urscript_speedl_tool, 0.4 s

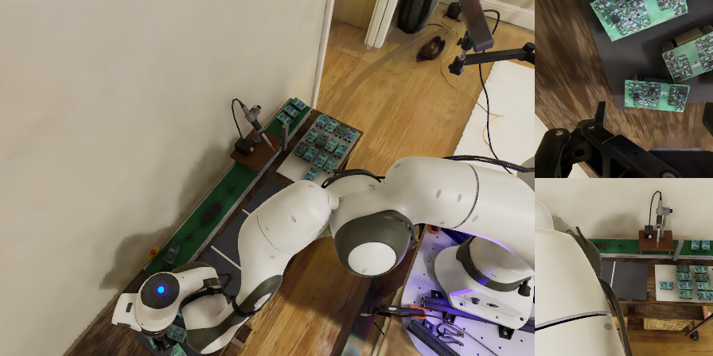R -312 944 72, -32 94 -15, 64 10 -77, 88. Camera 993, 0 86 51, 100 0 0

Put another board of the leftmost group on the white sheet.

speedl(in_tool([0.009, 0.005, 0.022, 0.00, 0.00, 0.00]), a=5)
rq_move(0)
